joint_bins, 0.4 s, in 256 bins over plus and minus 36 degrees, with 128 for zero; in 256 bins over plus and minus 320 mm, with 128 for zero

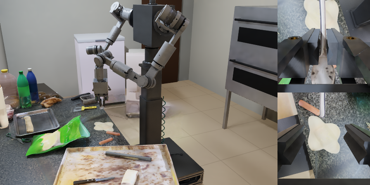R joints 131 -94 -119 -82 31 91 -20, 432 5 227, 10 36 -93, 97 -25 0, 56. L joints 55 96 -58 -83 -36 96 49, 457 99 218, -11 -32 -94, -94 33 0, 8. Torso joints 224. Base. Camera 863 1676 890, -37 -86 -34, -92 39 0

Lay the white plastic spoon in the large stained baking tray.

128 129 129 124 129 131 129 198 128 127 127 126 127 130 128 0 128 128 128 128
